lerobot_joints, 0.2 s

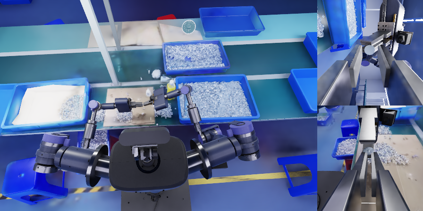R joints 123 -92 -90 -86 57 91 -58, 427 31 194, 0 87 -50, 100 0 0, 5. L joints 71 96 -94 -89 -82 78 -17, 425 64 194, 0 -100 0, 0 0 100, 20. Camera -189 -37 1286, 48 -2 -88, -6 -100 -1
{"right_j1.pos": 122.7, "right_j2.pos": -91.6, "right_j3.pos": -89.7, "right_j4.pos": -86.2, "right_j5.pos": 56.9, "right_j6.pos": 91.4, "right_j7.pos": -57.7, "right_grip.pos": 5, "left_j1.pos": 70.7, "left_j2.pos": 95.9, "left_j3.pos": -93.6, "left_j4.pos": -88.5, "left_j5.pos": -81.5, "left_j6.pos": 78.1, "left_j7.pos": -17.2, "left_grip.pos": 23}

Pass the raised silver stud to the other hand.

{"right_j1.pos": 122.7, "right_j2.pos": -91.6, "right_j3.pos": -89.7, "right_j4.pos": -86.2, "right_j5.pos": 56.9, "right_j6.pos": 91.4, "right_j7.pos": -57.7, "right_grip.pos": 3, "left_j1.pos": 70.9, "left_j2.pos": 95.0, "left_j3.pos": -92.8, "left_j4.pos": -88.5, "left_j5.pos": -82.3, "left_j6.pos": 77.4, "left_j7.pos": -17.3, "left_grip.pos": 22}
